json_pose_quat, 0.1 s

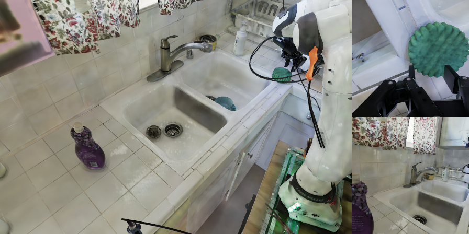R 222 -583 82, -9 -8 -99, 78 -62 -2, 45. Camera 206 568 761, 36 -58 -73, -85 -52 0
{"arm": {"position": [0.222, -0.583, 0.082], "rotation": [0.016, 0.898, 0.436, -0.055], "gripper": 0.045}}

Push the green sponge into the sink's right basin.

{"arm": {"position": [0.202, -0.596, 0.082], "rotation": [0.004, 0.912, 0.405, -0.060], "gripper": 0.044}}
